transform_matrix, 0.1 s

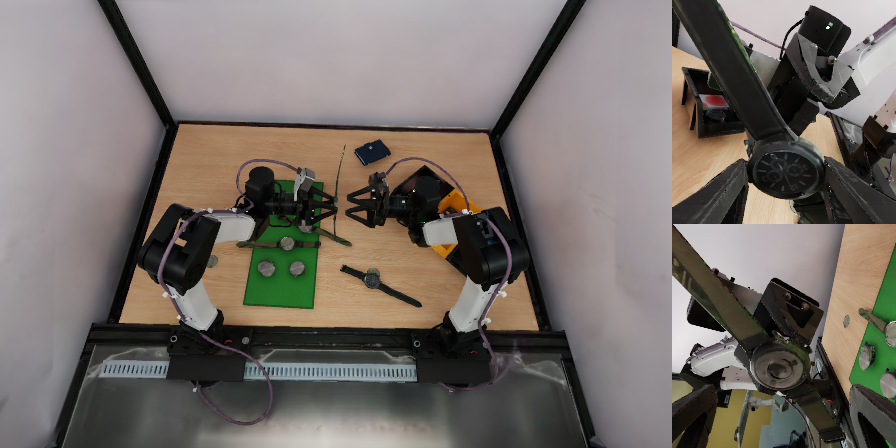R 300 -40 194, 1 100 0, 9 0 -100, 79. L 299 9 195, 5 -100 -8, -90 -8 42, 44. Camera -203 19 972, 50 -2 -87, 1 -100 3
right matrix: 0.995 0.095 0.008 0.300 -0.007 -0.002 1.000 -0.040 0.095 -0.995 -0.001 0.194; gripper: 0.079
left matrix: 0.424 -0.904 0.054 0.299 -0.052 -0.084 -0.995 0.009 0.904 0.419 -0.083 0.195; gripper: 0.044

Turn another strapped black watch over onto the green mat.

right matrix: 0.996 0.093 0.011 0.301 -0.011 -0.002 1.000 -0.039 0.093 -0.996 -0.001 0.195; gripper: 0.080
left matrix: 0.425 -0.903 0.063 0.300 -0.053 -0.094 -0.994 0.010 0.904 0.419 -0.088 0.195; gripper: 0.033
